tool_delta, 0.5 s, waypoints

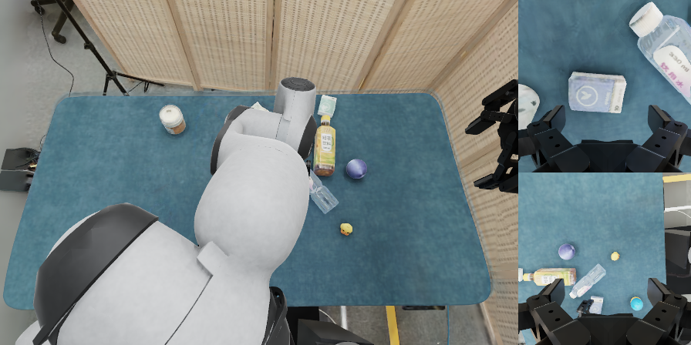R 342 391 183, -1 100 0, -13 0 -99, 85. L 71 766 274, -3 95 -30, 98 -2 -18, 85. Camera 843, 1 93 37, 100 -1 0

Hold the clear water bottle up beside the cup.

R500500500 L510575497474481439499
